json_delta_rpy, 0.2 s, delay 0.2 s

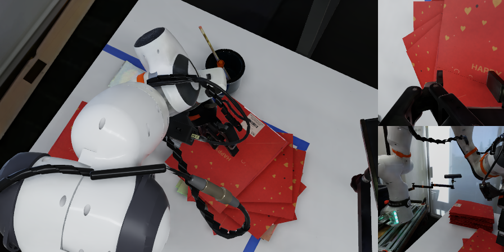R 495 -213 134, -31 -51 -80, 42 68 -59, 61. Camera 50 -183 1251, 40 5 -91, 12 -99 0

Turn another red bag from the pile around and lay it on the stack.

{"arm": {"position": {"x": 15.1, "y": 19.5, "z": -3.7}, "rotation": {"roll": -1.6, "pitch": 1.1, "yaw": 0.6}}}
